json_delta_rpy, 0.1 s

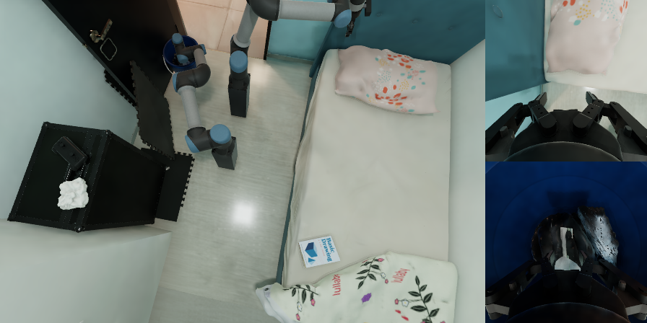R -550 517 237, -14 19 -97, 81 58 0, 54. L 610 511 782, 17 4 -98, 9 -100 -3, 85. Camera 221 -673 1881, -5 23 -97, 98 21 0

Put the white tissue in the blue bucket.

{"right": {"grip": 1.00}}
